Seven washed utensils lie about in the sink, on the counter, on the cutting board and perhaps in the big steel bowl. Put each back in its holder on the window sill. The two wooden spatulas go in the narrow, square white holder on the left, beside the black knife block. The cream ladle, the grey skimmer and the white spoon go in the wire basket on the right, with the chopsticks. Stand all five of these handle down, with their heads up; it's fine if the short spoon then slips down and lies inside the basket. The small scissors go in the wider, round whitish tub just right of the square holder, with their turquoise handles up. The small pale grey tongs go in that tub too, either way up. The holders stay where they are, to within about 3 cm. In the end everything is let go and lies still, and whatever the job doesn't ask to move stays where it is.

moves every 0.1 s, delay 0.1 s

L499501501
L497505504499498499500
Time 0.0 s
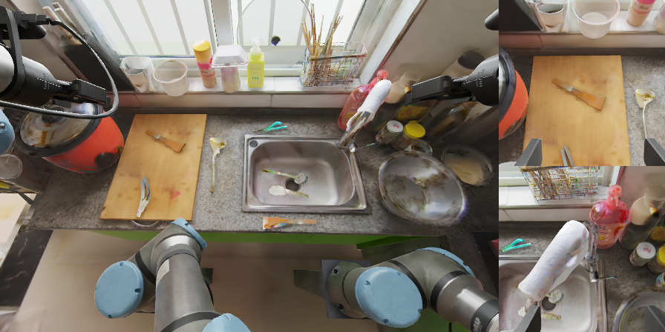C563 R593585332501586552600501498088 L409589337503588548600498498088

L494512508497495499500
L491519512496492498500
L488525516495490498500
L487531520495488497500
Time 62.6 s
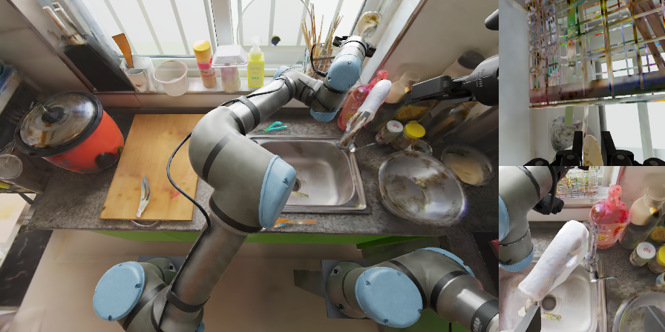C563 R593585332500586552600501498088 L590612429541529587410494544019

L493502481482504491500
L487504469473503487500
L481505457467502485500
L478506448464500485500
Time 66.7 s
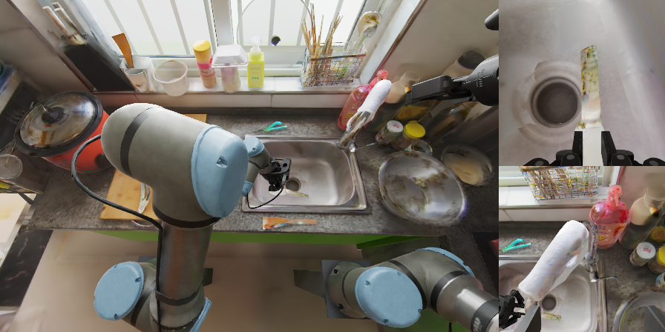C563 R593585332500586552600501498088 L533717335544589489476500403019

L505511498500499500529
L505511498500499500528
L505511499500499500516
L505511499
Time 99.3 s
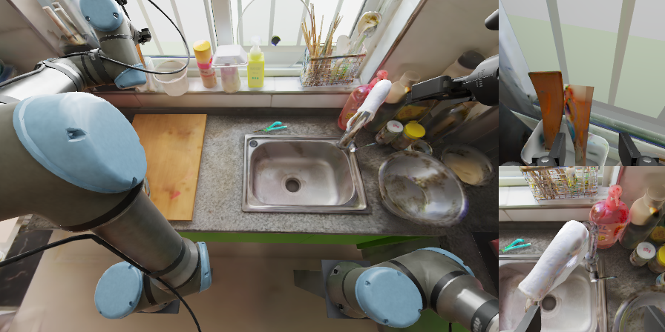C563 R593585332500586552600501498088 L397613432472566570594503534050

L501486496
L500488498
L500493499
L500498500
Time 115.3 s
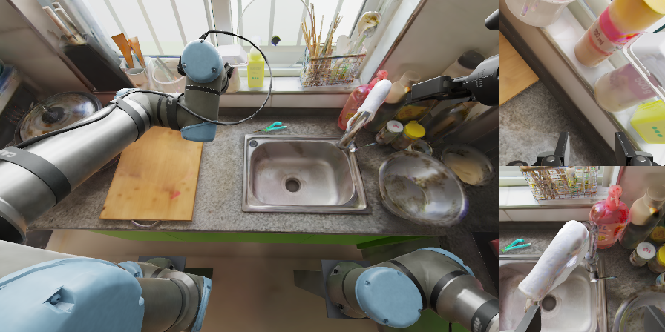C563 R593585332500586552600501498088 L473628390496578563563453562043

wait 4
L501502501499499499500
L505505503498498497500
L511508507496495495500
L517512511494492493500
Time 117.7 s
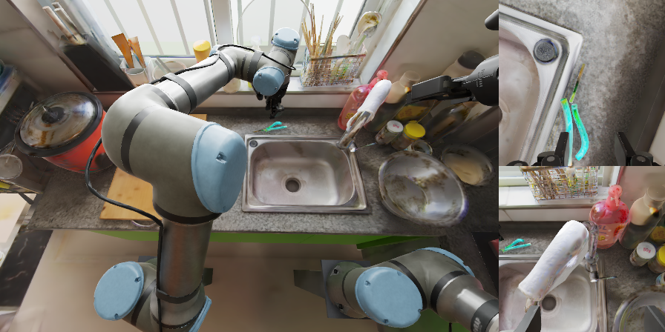C563 R593585332500586552600501498088 L520671397490599500465496594043

L514514494496491502500
L509508496497494501500
L504504498
L502501500
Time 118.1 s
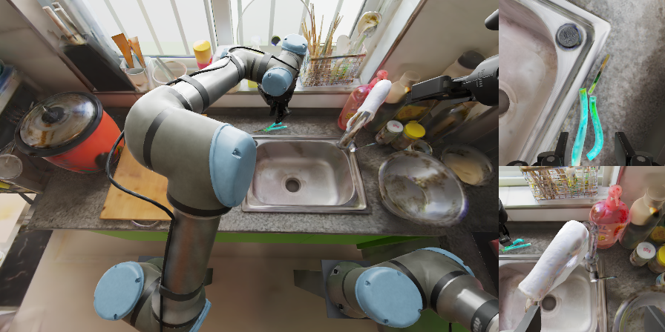C563 R593585332500586552600501498088 L524676395488599494455500589043

hold
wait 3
L500506500500500500509
L498512499500499500509
L498512499500499500509
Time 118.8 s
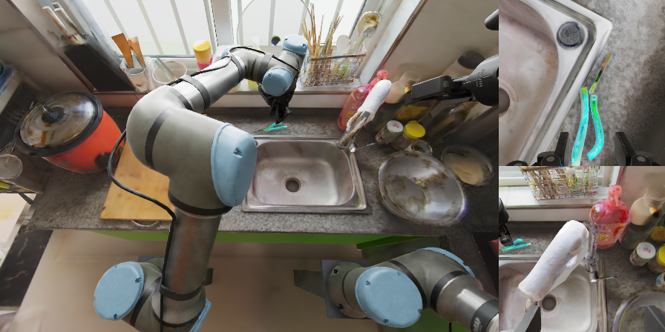C563 R593585332500586552600501498088 L524677395488599493454500589048

L497512499
L497513499500499500500
L497513499
L497513499
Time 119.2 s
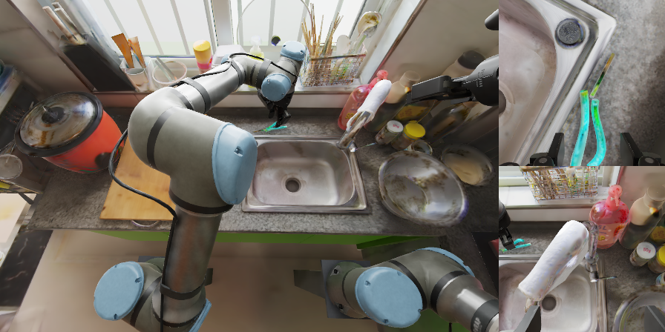C563 R593585332500586552600501498088 L524681394488599493453500588052

L497514499
L497512499
L498512499
L498512500
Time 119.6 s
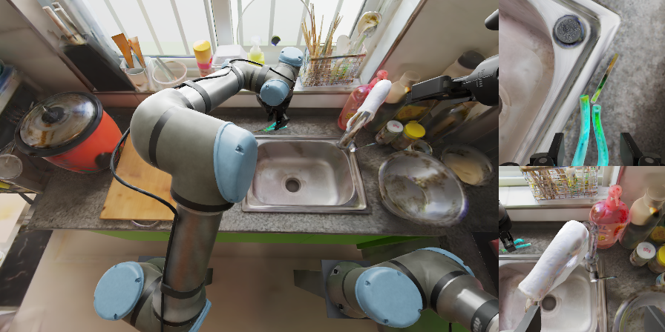C563 R593585332500586552600501498088 L523685394488599493453500588052

L498513499
L498511499
L498511499
L498508499
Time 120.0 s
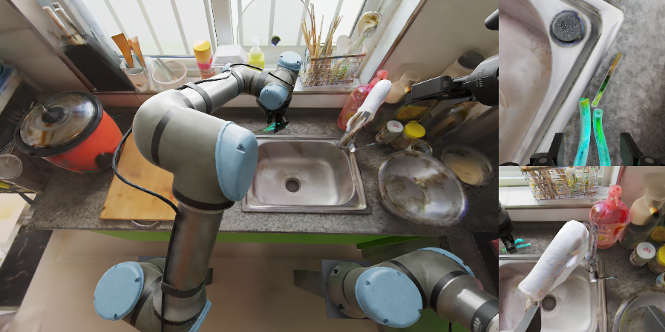C563 R593585332500586552600501498088 L522689394488599493453500588052

L498505500
L499502500
hold
hold
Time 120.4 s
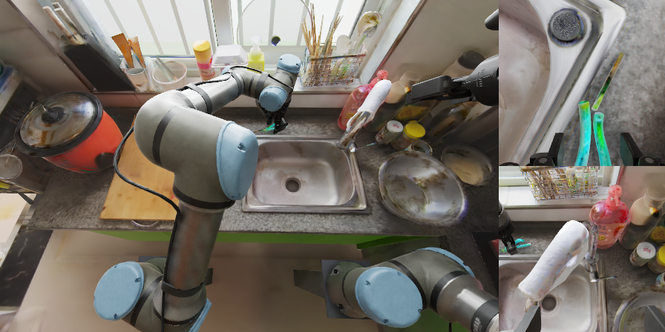C563 R593585332500586552600501498088 L522691394488599493453500588052

L499500500500499500460
L499500500500499500460
L499500500500499500460
L500500500500500500465
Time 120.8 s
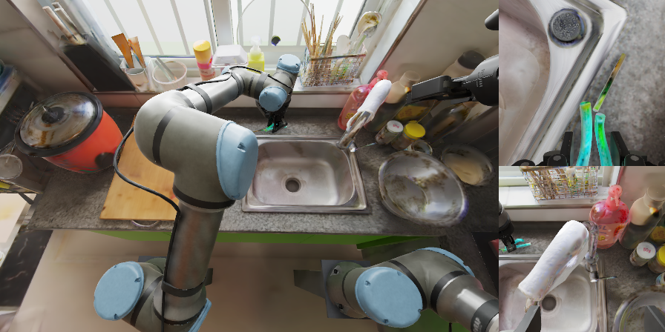C563 R593585332500586552600501498088 L522691394488599493452500588034

L500500500500500500468
L500500500500500500468
L500500500500500500468
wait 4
L500494500
L500488500
L500482500
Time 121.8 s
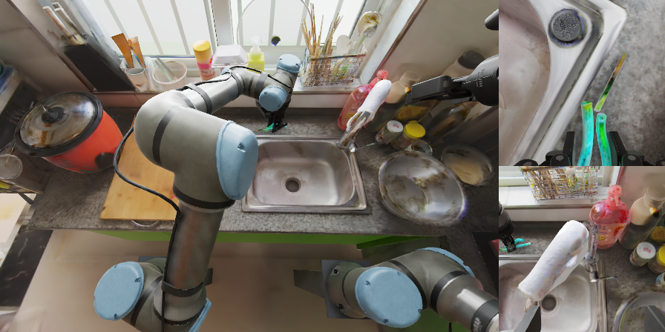C563 R593585332500586552600501498088 L522691393488599493452501588033

L501480501
L501480501
L501484501
L500490501
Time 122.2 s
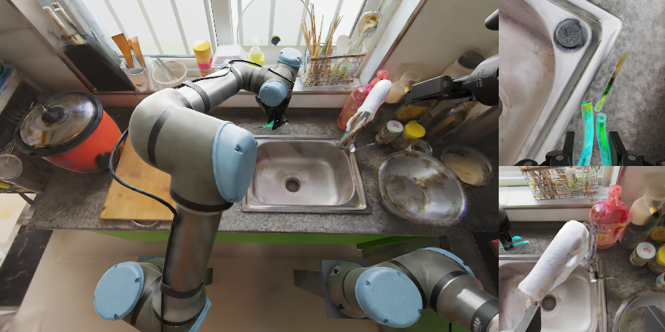C563 R593585332500586552600501498088 L522685393488599493452501588033

L500496501
L500497501
L501497501
L501497501
L501498500
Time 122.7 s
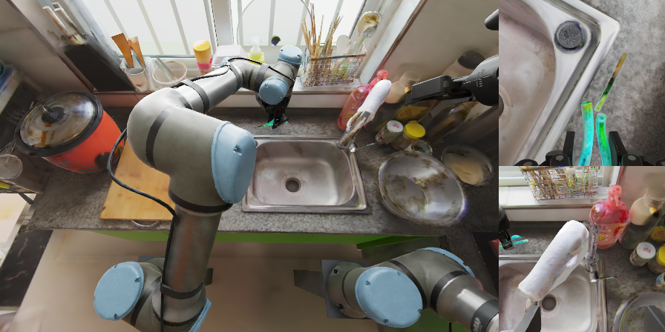C563 R593585332500586552600501498088 L522684394488599493452500588033

hold
hold
hold
hold
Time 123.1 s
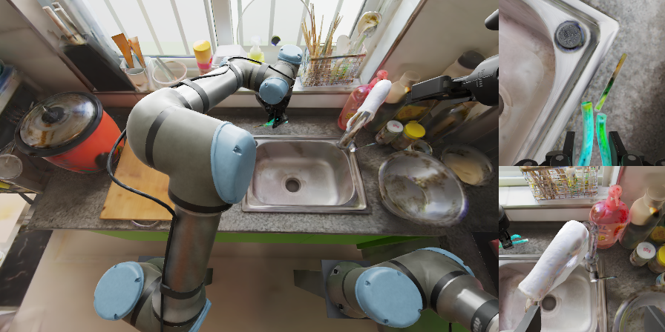C563 R593585332500586552600501498088 L522683394488599493452500588033

L497497502501498499490
L488486506504494497490
L476471512508487493490
L463456516512481488490
L452444517515476485490
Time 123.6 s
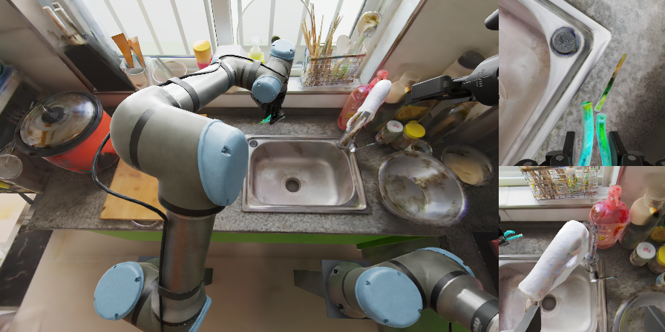C563 R593585332500586552600501498088 L517677396494600499444498582033

L442435513518473482490
L436429507520470481490
L433427498521470479490
L434428490521471480490
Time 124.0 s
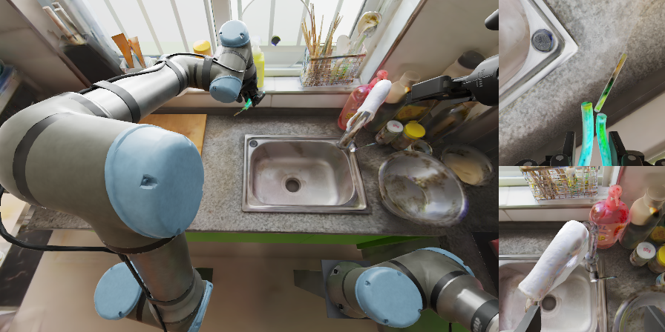C563 R593585332500586552600501498088 L496653400513596523418498557033

L437433481521474480490
L443440475520477482490
L452449471518481483490
L462460471515484487490
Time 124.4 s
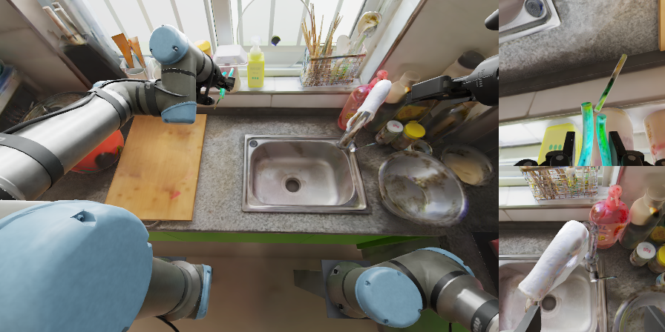C563 R593585332500586552600501498088 L474629393524582553405509529033

L473471476512488490490
L483483484507493494490
L493493493503497497490
L498499498
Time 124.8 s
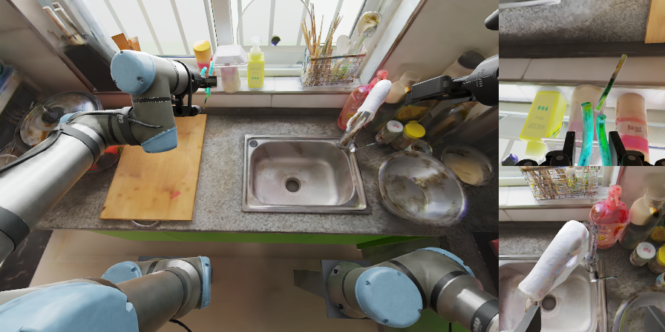C563 R593585332500586552600501498088 L465619385524571566403517518033

hold
hold
hold
L495499509501499499490
L484494530504495497490
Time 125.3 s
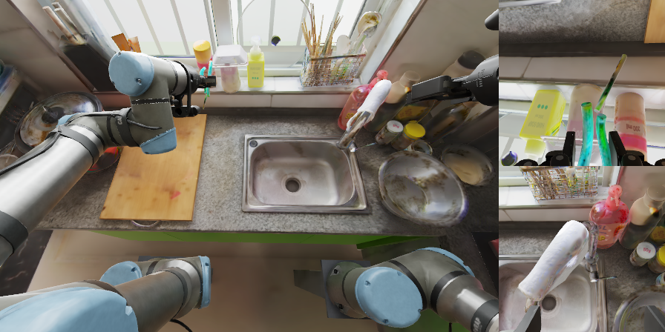C563 R593585332500586552600501498088 L465619385524570567403517517033

L466487559509490494490
L449484581513486492490
L436486590515485491490
L430490587516485491490
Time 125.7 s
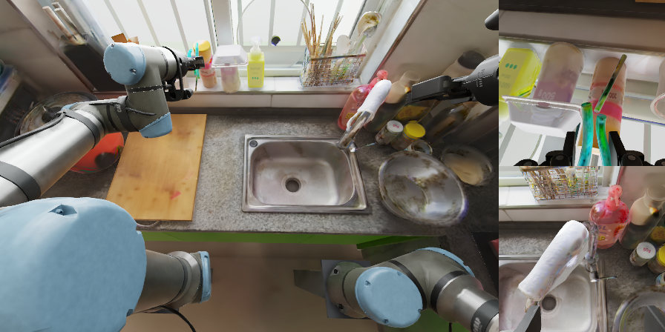C563 R593585332500586552600501498088 L452615407520560577403523507033

L430495575515486491490
L439500558513489493490
L459502536508493495490
L481501516504497498490
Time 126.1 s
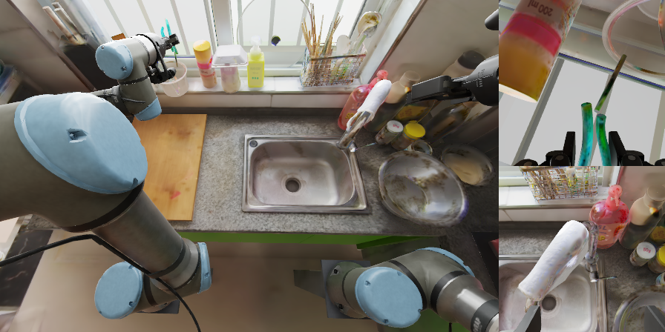C563 R593585332500586552600501498088 L428613432512544589406533497033

L495500504
hold
hold
hold
